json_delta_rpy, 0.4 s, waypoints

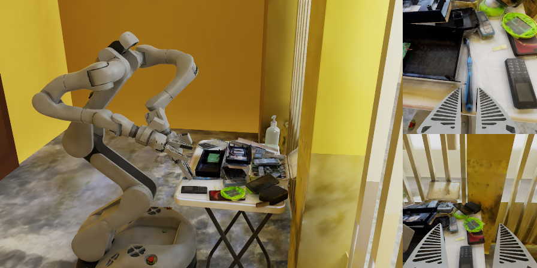R 338 -256 196, 93 1 -38, 1 -100 -1, 119. L 325 -120 21, 46 2 -89, 3 -100 0, 33. Camera 544 -1769 843, -9 93 -34, 100 10 0

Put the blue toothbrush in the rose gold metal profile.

{"left": {"position": {"x": 0.1, "y": -0.1, "z": -0.9}, "rotation": {"roll": 0.0, "pitch": 0.2, "yaw": 0.2}, "grip": 0.16}}
